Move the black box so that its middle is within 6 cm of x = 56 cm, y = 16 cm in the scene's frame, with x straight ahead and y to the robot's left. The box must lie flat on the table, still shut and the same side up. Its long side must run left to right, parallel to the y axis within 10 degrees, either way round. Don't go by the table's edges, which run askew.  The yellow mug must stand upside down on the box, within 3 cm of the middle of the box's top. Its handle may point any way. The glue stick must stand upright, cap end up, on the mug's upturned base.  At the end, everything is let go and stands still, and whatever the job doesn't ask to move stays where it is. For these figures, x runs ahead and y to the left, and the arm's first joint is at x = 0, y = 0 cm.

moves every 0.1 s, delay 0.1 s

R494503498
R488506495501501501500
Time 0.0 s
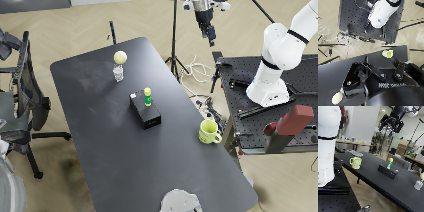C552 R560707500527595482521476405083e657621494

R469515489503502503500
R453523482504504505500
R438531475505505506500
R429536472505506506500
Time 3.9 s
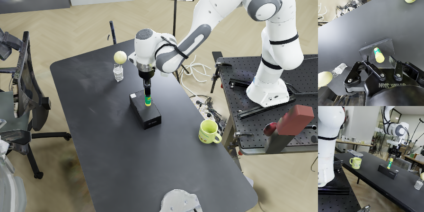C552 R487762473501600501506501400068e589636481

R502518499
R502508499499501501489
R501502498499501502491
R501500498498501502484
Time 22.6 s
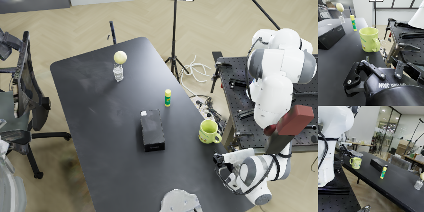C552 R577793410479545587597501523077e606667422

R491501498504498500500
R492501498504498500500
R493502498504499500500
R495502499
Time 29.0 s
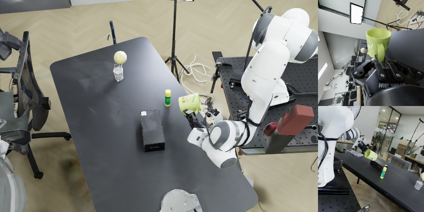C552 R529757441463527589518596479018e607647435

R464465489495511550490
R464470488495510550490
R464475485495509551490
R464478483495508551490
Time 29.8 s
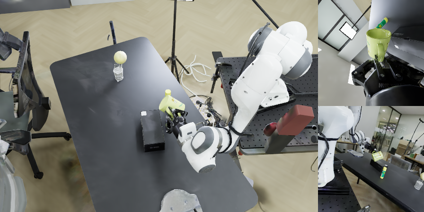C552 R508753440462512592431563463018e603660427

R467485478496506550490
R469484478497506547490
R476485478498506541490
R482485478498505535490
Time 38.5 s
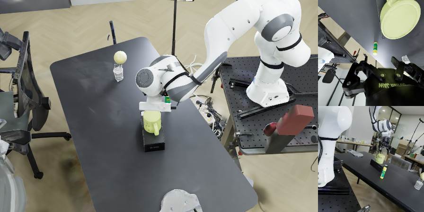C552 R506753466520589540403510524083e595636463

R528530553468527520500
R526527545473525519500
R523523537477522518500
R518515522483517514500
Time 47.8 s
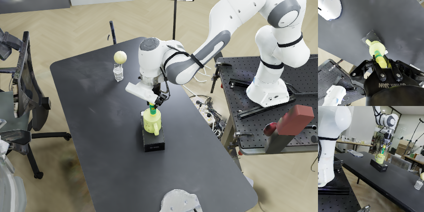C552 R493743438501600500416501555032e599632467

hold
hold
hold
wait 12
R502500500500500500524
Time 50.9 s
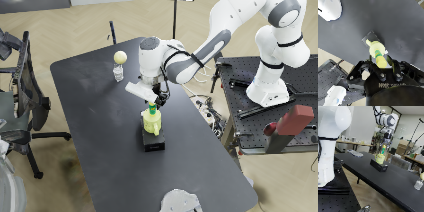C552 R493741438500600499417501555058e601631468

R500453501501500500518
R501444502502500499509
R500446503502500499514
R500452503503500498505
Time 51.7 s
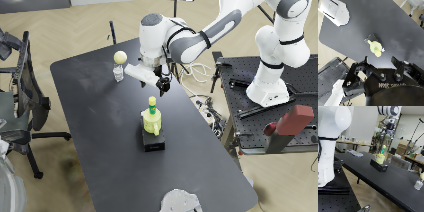C552 R494719437499600497416501555083e607627473

R497498505504500498500
R497498505504500498500
R497498504503500498500
R497498504503500498500
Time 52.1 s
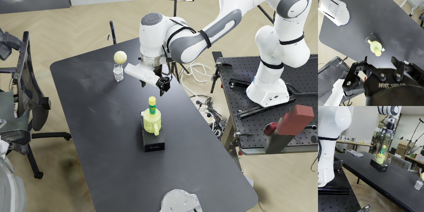C552 R494718437499600498416501555083e607627473

R496499503
R495501502
R496502500
R497503499
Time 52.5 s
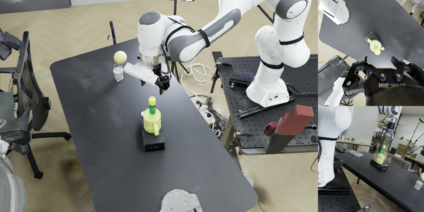C552 R493718438501600499416501555083e606627472

R499502499
hold
hold
R501498501
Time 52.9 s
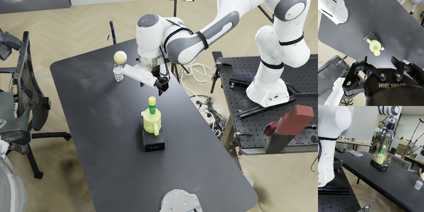C552 R492718438501600500416500555083e605628471

R502498501
R502499500
R502499500
R502499500
R502499500
R502499500
R502499500
R502499500
R502500500
R502500500
R502501500
R502501500
R502501500
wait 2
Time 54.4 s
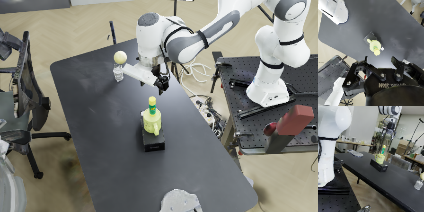C552 R493718438501600500416501555083e605628472

hold
hold
hold
hold
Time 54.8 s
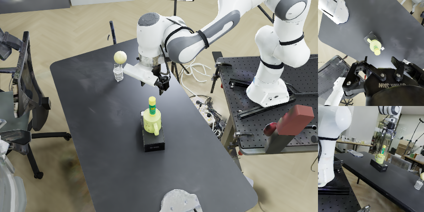C552 R493718438501600500416501555083e605627472

hold
hold
hold
hold
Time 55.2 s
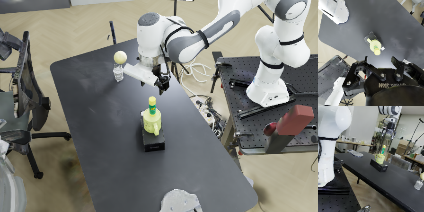C552 R493718438501600500416501555083e606627472

hold
hold
hold
hold
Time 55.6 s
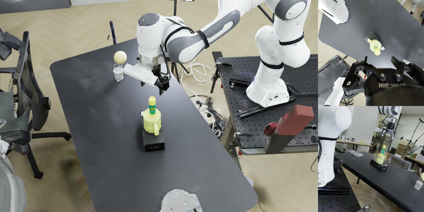C552 R493718438501600500416501555083e606627472

hold
hold
hold
hold
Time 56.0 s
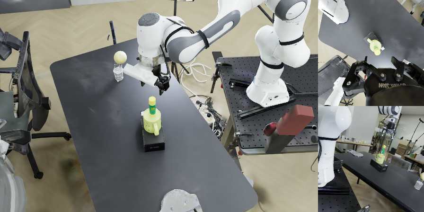C552 R493718438501600500416501555083e606627472

done
